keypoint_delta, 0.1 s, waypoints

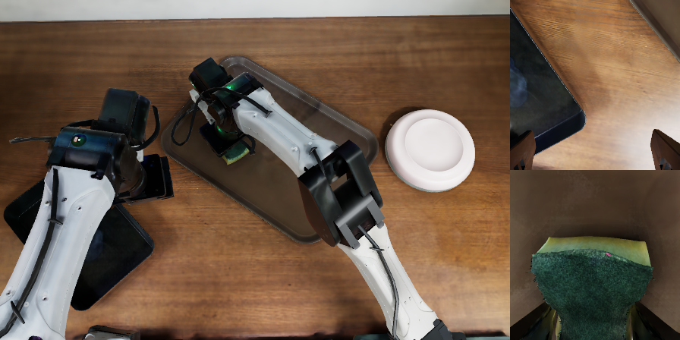R -56 902 414, -12 98 14, 77 0 64, 49. L -185 733 245, -3 99 15, 98 0 21, 74. Camera 921, 1 93 36, 100 -1 0

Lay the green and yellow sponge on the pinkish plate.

R501497500509501507491501494 L501500500504501502495500499
